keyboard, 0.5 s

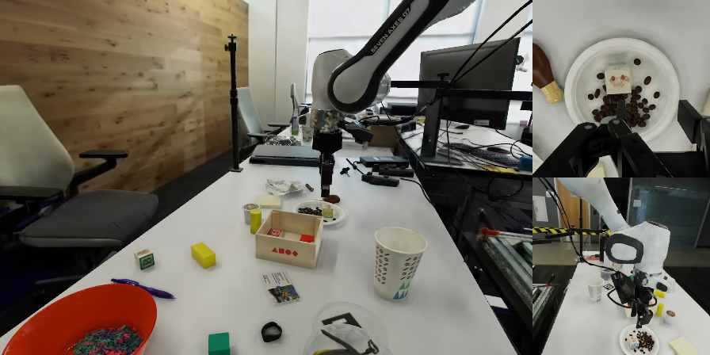R 163 290 723, 4 100 -1, -16 0 -99, 51. Camera 384, 0 33 94, 100 -1 0

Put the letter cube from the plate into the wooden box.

> d15 f15 w17 q2
